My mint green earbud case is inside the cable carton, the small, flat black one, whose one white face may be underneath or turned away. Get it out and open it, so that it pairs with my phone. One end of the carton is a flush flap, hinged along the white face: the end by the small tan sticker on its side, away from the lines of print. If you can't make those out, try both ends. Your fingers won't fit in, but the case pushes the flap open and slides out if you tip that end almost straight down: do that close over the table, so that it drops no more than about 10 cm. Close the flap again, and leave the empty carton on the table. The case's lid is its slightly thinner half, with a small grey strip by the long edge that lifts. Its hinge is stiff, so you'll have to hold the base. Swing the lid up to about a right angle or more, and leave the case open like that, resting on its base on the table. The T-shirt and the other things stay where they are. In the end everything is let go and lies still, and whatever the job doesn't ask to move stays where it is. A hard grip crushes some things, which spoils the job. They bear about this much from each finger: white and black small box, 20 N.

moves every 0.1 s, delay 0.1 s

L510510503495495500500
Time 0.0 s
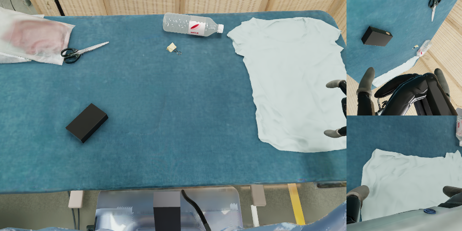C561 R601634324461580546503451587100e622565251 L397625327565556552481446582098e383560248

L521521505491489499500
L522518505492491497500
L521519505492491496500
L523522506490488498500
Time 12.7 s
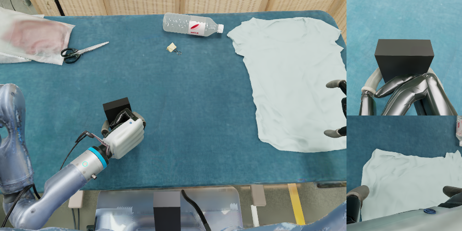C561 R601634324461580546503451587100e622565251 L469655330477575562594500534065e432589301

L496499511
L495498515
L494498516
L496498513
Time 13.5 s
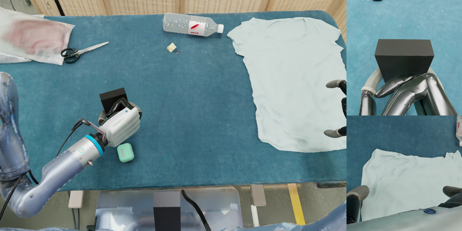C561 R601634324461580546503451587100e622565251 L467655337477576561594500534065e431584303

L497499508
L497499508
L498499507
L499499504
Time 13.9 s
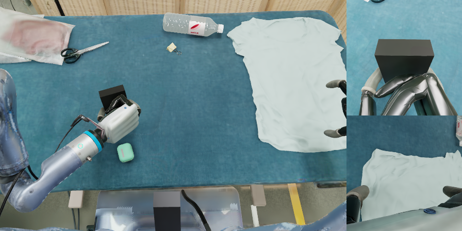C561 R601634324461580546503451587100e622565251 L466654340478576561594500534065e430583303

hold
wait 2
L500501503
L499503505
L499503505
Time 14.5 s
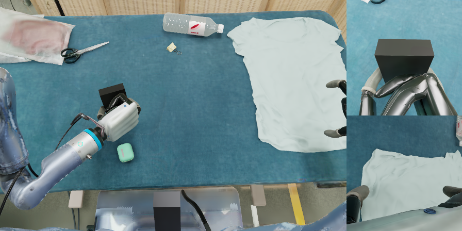C561 R601634324461580546503451587100e622565251 L465654341478576562594500534065e430582304

L499504505
L499504506
L499504505
L500504504
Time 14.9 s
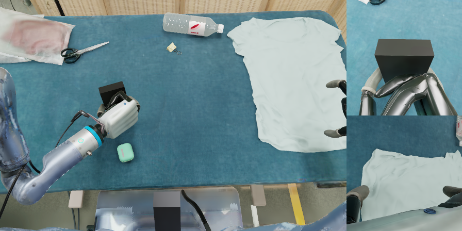C561 R601634324461580546503451587100e622565251 L465656344477575562594500534065e430582304

L500504505501500500490
L500504504
L500505504
L500506504
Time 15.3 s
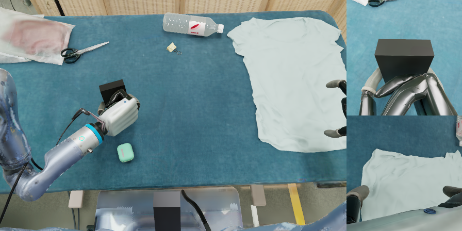C561 R601634324461580546503451587100e622565251 L465657346477575563594500534065e431583303

L500505504
L499505503501500501490
L499505504
L500505503
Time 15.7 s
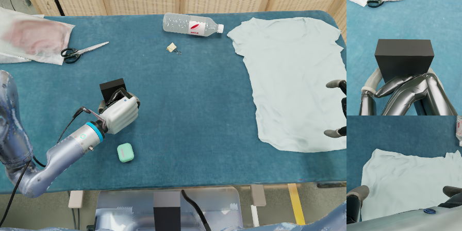C561 R601634324461580546503451587100e622565251 L464658348477574563594500534065e431584303

L499505503502500500490
L499506503503500501490
L499506502
L499506502504500502490
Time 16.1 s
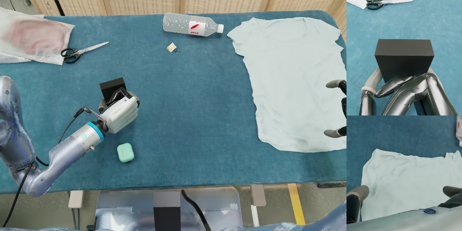C561 R601634324461580546503451587100e622565251 L464660350476571566594500534065e431587302

L499507503506500502490
L500507500505500501490
L500508499505500502490
L500510499507500503490
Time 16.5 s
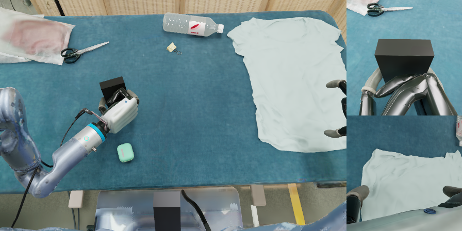C561 R601634324461580546503451587100e622565251 L463661352474565571594499535065e431591299

L500509498506500502490
L500509497506500502490
L500508499507500503490
L501507498505500502490
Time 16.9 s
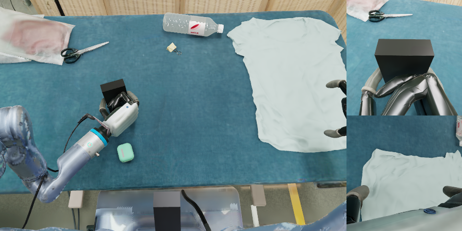C561 R601634324461580546503451587100e622565251 L463664353472556578594500535065e432598295

L501507498
L500507499501500501490e494508491
L500508499e493507491
L500508499
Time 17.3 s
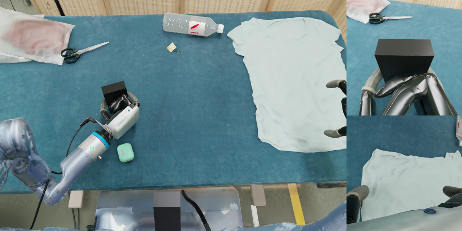C561 R601634324461580546503451587100e622565251 L463666353470553580594500535065e431602291

L500507499
L501507498
L501507498
L500500500
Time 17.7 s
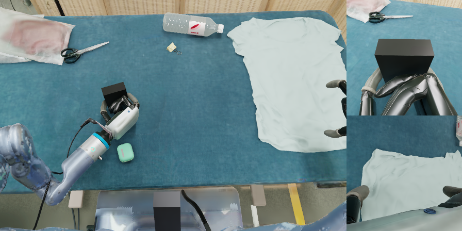C561 R601634324461580546503451587100e622565251 L462668353470552580594500535065e431604290

L500500500500500500490
hold
hold
L501502498
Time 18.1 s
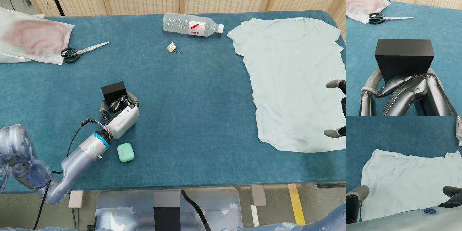C561 R601634324461580546503451587100e622565251 L462667354470552580594500535065e431604289

L501501498
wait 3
R486505499498499501500 L500501500500500500529
R471509499496497503500 L500501500500500500529
R474508499497497503500 L500500500500500500517
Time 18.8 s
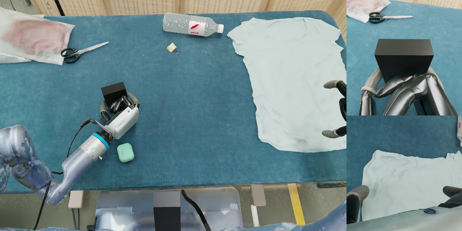C561 R598635324461581544502453588100e621565251 L462668353470552580594500535074e431605289

R475508499497498503496 L500500500500500500509
R470510498496497503500 L500500501500500500508
R475508498497497503500 L500499501500500500506
R476508498497498503500
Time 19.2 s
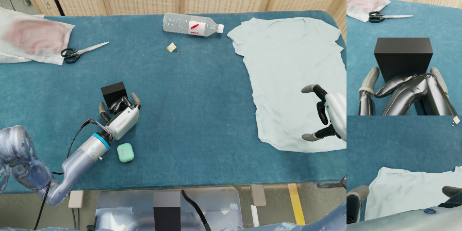C561 R587638323456581539501457590099e621568253 L462668353470552580594500535085e431605289

R469510498496497503500 Le493500498
R474509499497497503500 Le492500497
R475509499497498503500 L501498490
R470510498496498503500 L506495480
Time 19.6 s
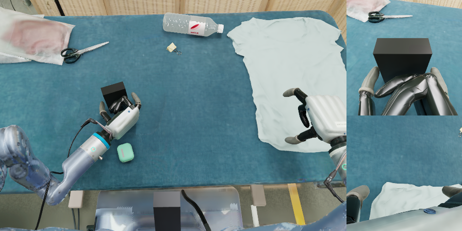C561 R577642323452581534499461592099e620572255 L463668353470552580594500535086e429604289

R474507498496497504500 L507496484
R476508499496497503500 L502496487500504502500
R471511499496497503500 L499495485500507505500
R474508499497498503500 L499495489500505504500
